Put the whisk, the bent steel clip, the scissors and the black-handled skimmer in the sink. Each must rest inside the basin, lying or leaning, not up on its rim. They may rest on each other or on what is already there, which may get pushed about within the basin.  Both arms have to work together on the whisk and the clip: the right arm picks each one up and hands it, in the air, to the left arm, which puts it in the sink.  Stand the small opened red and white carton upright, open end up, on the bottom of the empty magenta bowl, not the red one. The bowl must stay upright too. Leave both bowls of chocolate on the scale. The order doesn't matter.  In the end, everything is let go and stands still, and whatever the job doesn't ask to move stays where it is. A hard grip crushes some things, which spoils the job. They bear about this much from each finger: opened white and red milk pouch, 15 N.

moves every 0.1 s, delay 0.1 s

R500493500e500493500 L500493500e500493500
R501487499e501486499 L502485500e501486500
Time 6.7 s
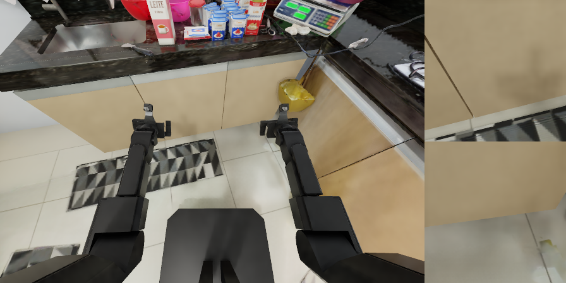C560 R569631354505552585599488502099e578607236 L435630352489553584599514504099e433607234

R501480499e501479499 L502478500e501479500
R501474499e501473499 L501473500e501473500
R501470499e501469499 L501469500e501469500
R501466499e501465499 L501465500e501465500
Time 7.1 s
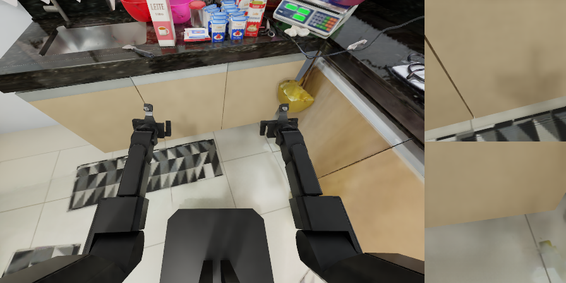C560 R568630349505552585599488501099e577607231 L435629347489553584599514504099e432607230

R501462500e501461499 L502461500e501461500
R500459500e500457499 L502457501e501457500
R500459500e500453499 L502456501e501453500
R501459500e500449499 L502456501e501449500
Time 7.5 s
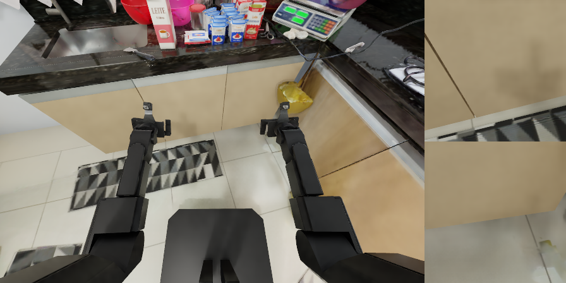C559 R572625352505553585599489502099e583605235 L440625350489554583599514505099e438605233

R503459500e500445498 L501456502e502446500
R504459500e498442498 L501456502e504442499
R503459500e497438497 L501456502e505438499
R503458500e496434497 L501454503e505435499
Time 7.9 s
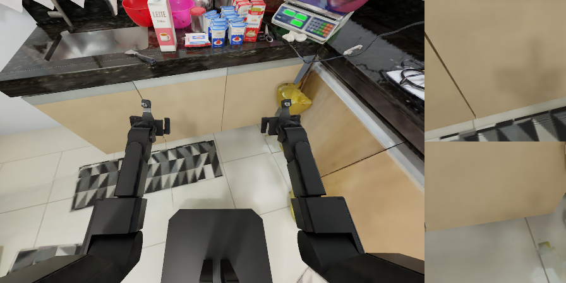C560 R571623348506553584599489500099e580606231 L439623347490554583599513503099e433606230

R503465501e496438497 L501460503e506438499
R503471501e494441497 L502467504e508441499
R502470501e494437497 L502466503e508437499
R503473500e494440497 L502470502e508440499
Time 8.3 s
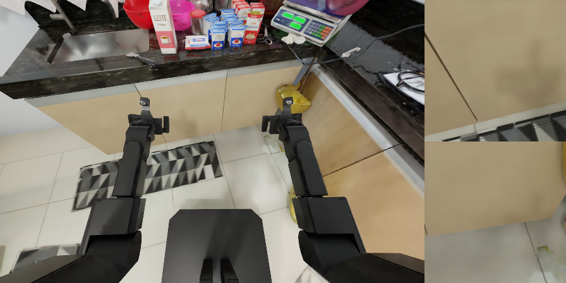C560 R569621353506552585599489500099e579606235 L436622352490554584599514503099e431606235

R502469501e494436497 L502465503e508436499
R503473500e493439497 L501469502e508439499
R503468501e493435497 L501464503e508435499
R504471501e494438497 L501467503e508438499
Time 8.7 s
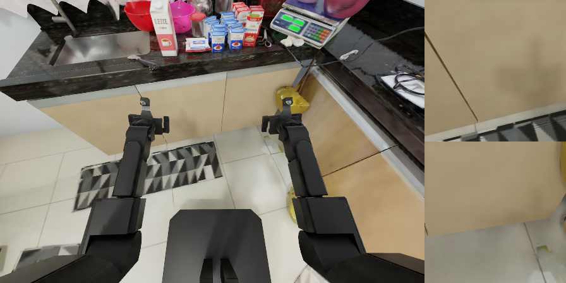C560 R570617348505553585599489501099e581601231 L438617347489554583599514504099e432601231

R504474501e494441497 L502470503e508441499
R503470501e494437497 L501466503e508437499
R503473500e493440497 L501470502e508440499
R503469501e494436497 L501465503e508436499
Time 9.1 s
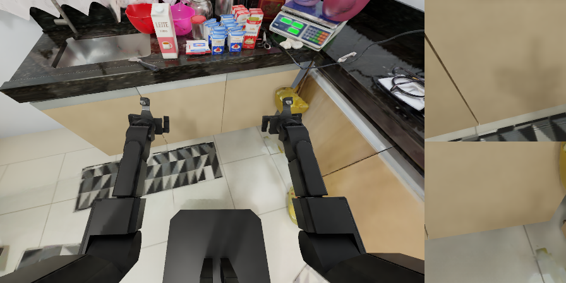C560 R574619351506553585599489500099e584604234 L442619351490554584599514503099e436604235

R503473500e494439497 L501469502e508439499
R503471501e493438497 L501467503e508438499
R503474500e494441497 L501471502e508441499
R503477501e494444497 L501474502e508444498
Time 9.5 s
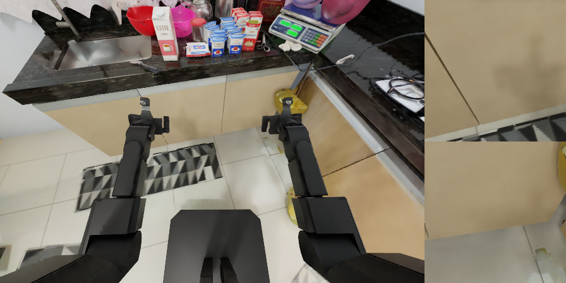C561 R565622349506553585599489500099e575607232 L432623349490554584599514503099e427607232

R503480500e494447497 L501476502e508447499
R504483500e494450497 L501480501e508450499
R503485499e494453497 L501482501e508453499
R503485499e494455497 L500483500e508456499
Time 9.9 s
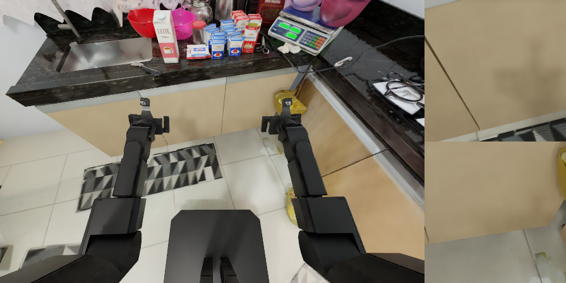C560 R567623352504552585599489502099e579606234 L435623350489553584599514505099e431606232

R502484499e494458497 L500482501e507459499
R502483499e494461498 L501482500e507462499
R501483499e494464498 L501482500e507465499
R500483500e494467499 L501482500e506467499
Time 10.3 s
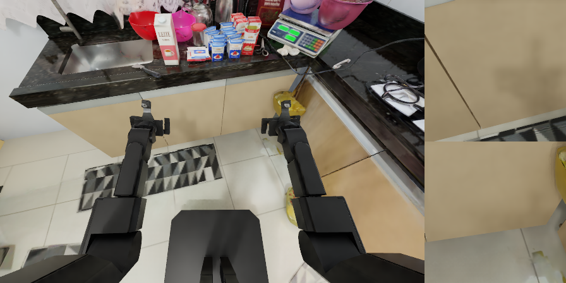C560 R573627352505552585599488502099e584608234 L440627349489553584599514504099e436608232

R498483500e495470499 L500483500e505470499
R499483500e496473499 L499484499e503473499
R500483500e498475499 L500484499e502475499
R500483500e499478500 L501484499e501478499
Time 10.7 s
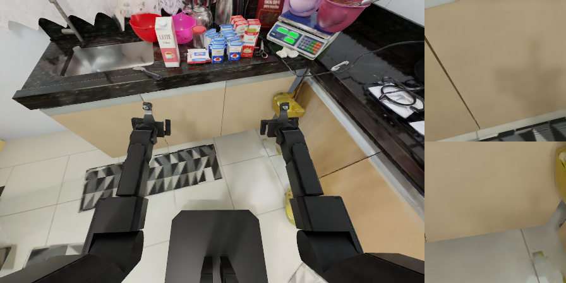C559 R571628353506552585599488500099e579606235 L438627353490553584599514503099e433605235

R500483500e499481500 L501483500e501481499
R499485500e499484500 L501486500e501484499
R500488500e499487500 L501489499e501487499
R499491500e499490500 L501492499e501490499
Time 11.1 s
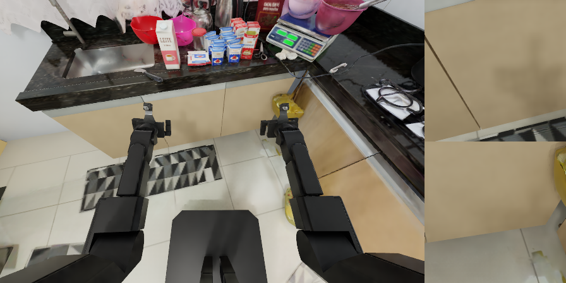C560 R568629352506552585599488501099e577607235 L435628352490553584599514504099e432607234

R499493501 L500495500
R499496501 L501496501
R499497501
R499498501
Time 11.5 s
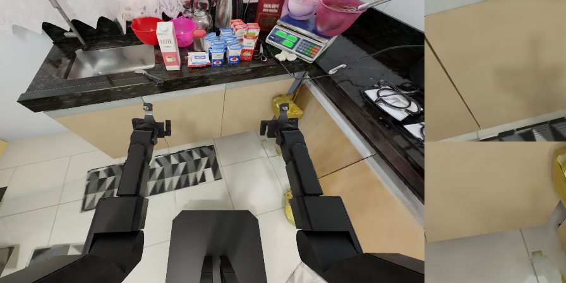C560 R568630353506552585599488501099e578607235 L435629352490553584599514504099e432607233

R499498501
R499498501
R499498500
R499498500
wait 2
R506494501501498498500 L499497491501499500500
R512488502501495496500 L498495484501498499500
R530473503502491491500 L495491463502495498500
R548460505504487486500 L491488446503493497500
R559451506506485483500 L490485434503492497500
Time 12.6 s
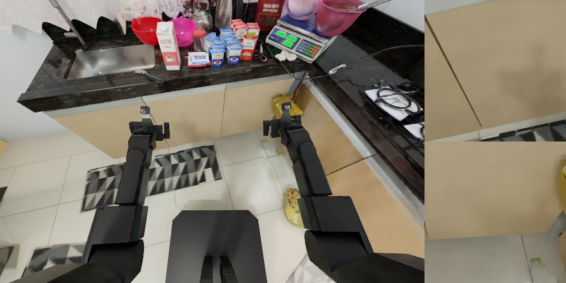C560 R574625352498552585597479515099e588603235 L434627341486551585599512509099e434607223

R560447509507485482500 L490481433504491497500
R558443510507485482500 L490476435505491497500
R557443509506485483500 L490477435505492497500
R557444508506486482500 L489478435505491496500
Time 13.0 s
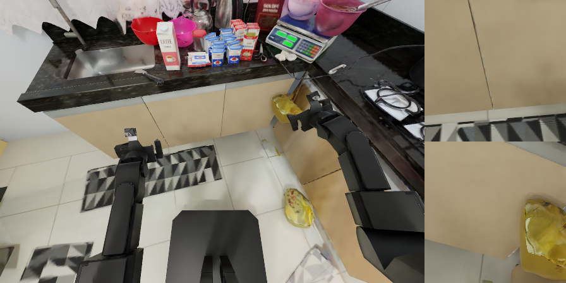C560 R594607354487547588583457535099e612588236 L430621315478548585597508521099e439604197

R558445507505487482500 L489479434504491496500
R557447505504488481494 L490479434503491495500
R557448504504489480494 L488479434503490495500
R554447503503489480491 L484479434503488493483
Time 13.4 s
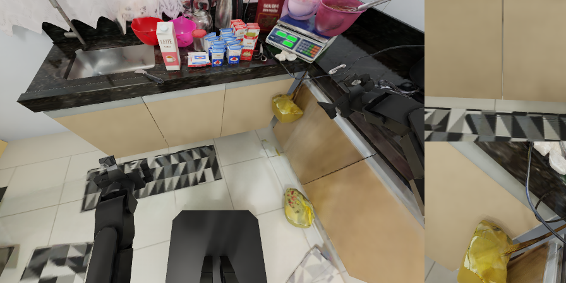C560 R613587356480543588561435546093e629568238 L426615290470545584594500534099e444593173

R551448502502489480495 L483481435502487489483e507452444
R551446501503490479490 L480482438501486488470e501450450
R551445500504491479493 L481482443500488488481
R550445498503491479489 L483484460500491492482
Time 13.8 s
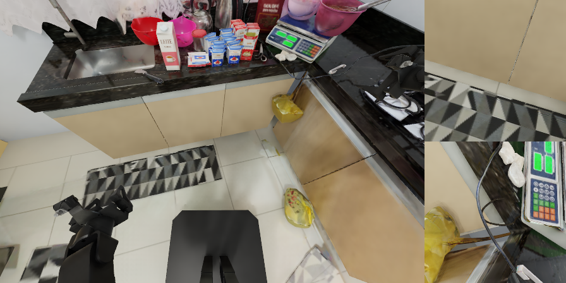C560 R627570357476544586535421550083e639550240 L421612268464549579586483549066e448579156

R549445498503492480493 L488487473500494496494
R547445498504493481490 L496492489501497497500e492485491
R545449497503493482494 L498495494e488490495
R535463497502496487494 L503497500
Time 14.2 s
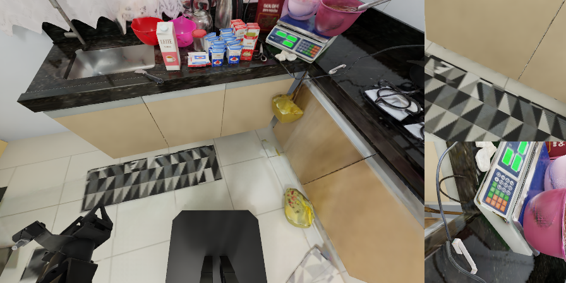C560 R644548357475548584498413549067e643533242 L415609258459552575579479558054e449570148

R526473498502499493500 L504497502
R515490497500500496500 L503497502
R510495498 L503497502e490496499
R507496497 L502497501
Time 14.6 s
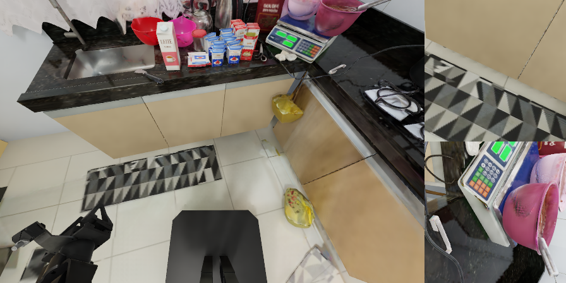C560 R649542357476548585491412547065e643528243 L416608259460551576580478556054e447569148

R507496497 L501498500
R507495497
R507495497
R506495497
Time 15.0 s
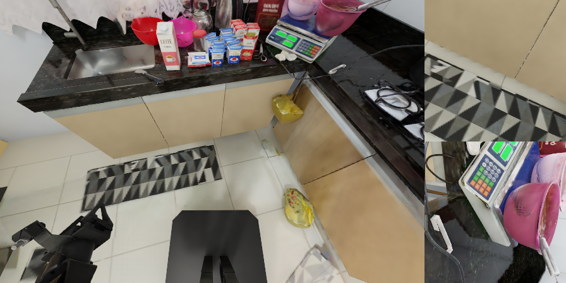C560 R650542357476548585491412547065e643528243 L416608259461552576580478555054e446568148

R504496498
R501498499
hold
hold
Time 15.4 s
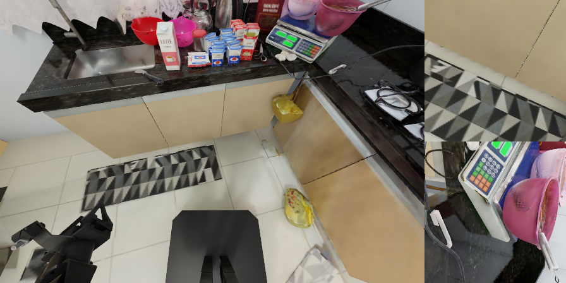C560 R651542356477548585491412547065e644527243 L416608259461552576580478556054e446568148

B505500498
B510501497
B515502496
B519502496
B520503496
B521504496
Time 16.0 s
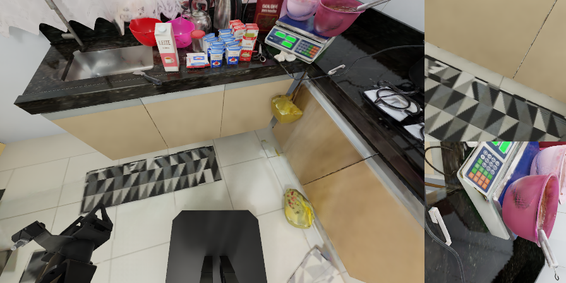C560 R652539357477548585491412547065e645524243 L418605259461552576580478556054e447566148

B520504496
B520504496
B520504496
B520504496
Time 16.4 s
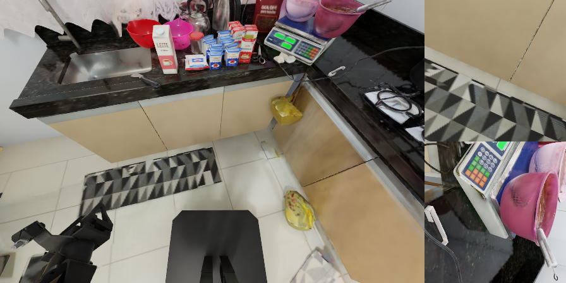C560 R652541357477548585491412547065e645527244 L418608260461552576580478556054e447568149

B520504495
B521504495
B521504496
B521504496
